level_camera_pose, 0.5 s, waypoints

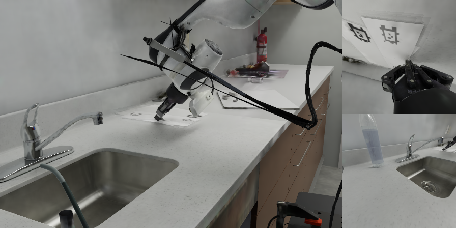R -45 312 1230, -50 73 46, -46 23 -86, 8. Camera 336, 0 24 97, 100 1 0
R489578558450573546454523414008

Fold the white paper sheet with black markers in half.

R488575557450572548455526415000
